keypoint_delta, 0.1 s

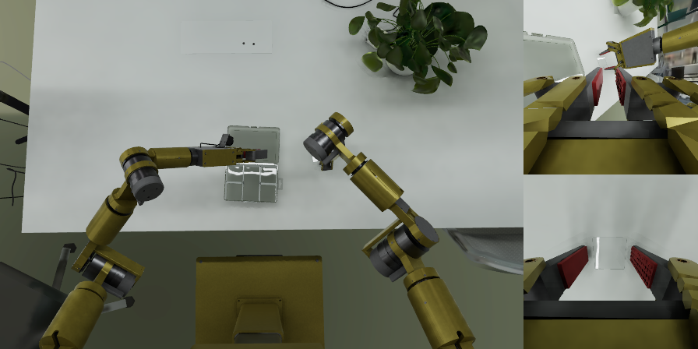R 183 1341 260, 0 100 1, 14 1 -99, 60. L -8 1157 221, 77 62 16, 64 -73 -23, 19. Camera 1356, 0 99 14, 100 0 0

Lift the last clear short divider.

R500500500501500496499500504 L500500500503497499497503501
